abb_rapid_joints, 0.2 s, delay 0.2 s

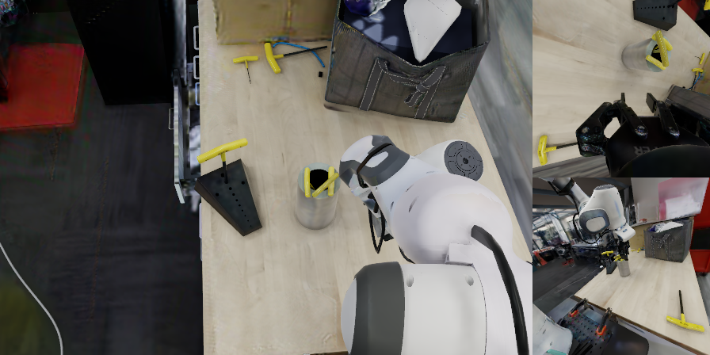R joints -24 -4 12 -149 44 161 23, 498 -110 230, 39 13 -91, 89 21 41, 46. Camera -76 181 1197, 56 -4 -83, -9 -100 -1
MoveAbsJ [-24.3,-4.3,11.7,-149.0,43.9,161.1,22.6], vmax, fine, tool0;
g_MoveTo 46.5;

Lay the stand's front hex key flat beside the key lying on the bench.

MoveAbsJ [-22.9,-1.9,15.5,-143.5,30.1,158.7,41.0], vmax, fine, tool0;
g_MoveTo 45.8;
